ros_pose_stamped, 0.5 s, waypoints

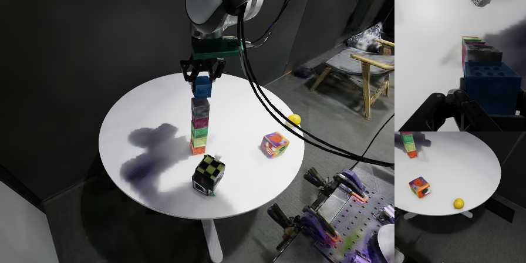R 665 113 319, 2 2 -100, 40 92 3, 54. Camera 228 486 687, 55 -45 -71, -62 -78 1
pose: {position: {x: 0.6646, y: 0.1134, z: 0.3186}, orientation: {x: 0.203, y: 0.979, z: 0.014, w: 0.006}}
gripper: {position: 0.0539}

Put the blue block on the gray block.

pose: {position: {x: 0.6610, y: 0.1205, z: 0.3114}, orientation: {x: 0.217, y: 0.976, z: -0.002, w: 0.001}}
gripper: {position: 0.0133}
